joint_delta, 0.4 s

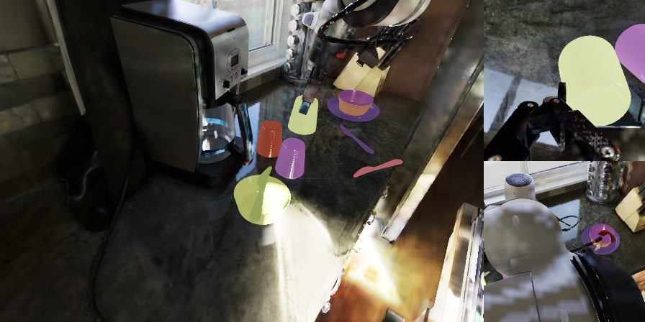R joints 0 -4 -7 -134 7 141 -32, 538 -48 143, 17 7 -98, -35 94 0, 62. Camera 264 531 430, 51 -61 -61, -76 -65 2

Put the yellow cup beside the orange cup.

R500581501477533601468460
